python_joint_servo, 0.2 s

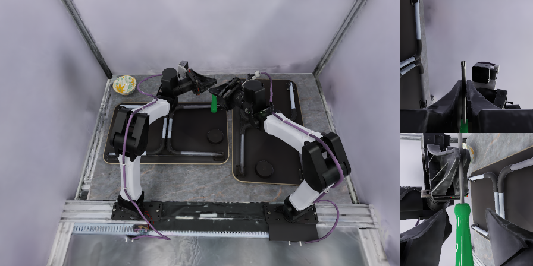R joints 27 97 66 15 -12 72, 426 -8 238, 73 62 -28, -5 -35 -93, 50. L joints -18 122 83 35 42 -89, 495 0 237, 50 -87 -4, 5 -2 100, 5. Camera -134 17 944, 47 4 -88, 2 -100 -3
right.servo_j([0.468, 1.698, 1.145, 0.259, -0.201, 1.265])
right.gripper.move(0.050)
left.servo_j([-0.312, 2.124, 1.457, 0.608, 0.737, -1.551])
left.gripper.move(0.005)

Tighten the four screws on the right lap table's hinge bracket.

right.servo_j([0.380, 1.868, 1.173, 0.584, -0.580, 1.477])
left.gripper.move(0.000)
